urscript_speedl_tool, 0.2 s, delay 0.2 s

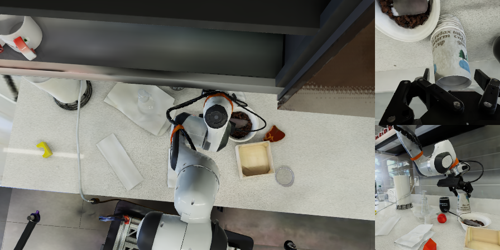R 133 1310 390, 15 86 48, -96 1 28, 88. Camera 1462, 0 98 19, 100 0 0

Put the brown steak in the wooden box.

speedl(in_tool([-0.040, -0.083, -0.109, 0.04, 0.19, 0.12]), a=5)
rq_move(0)
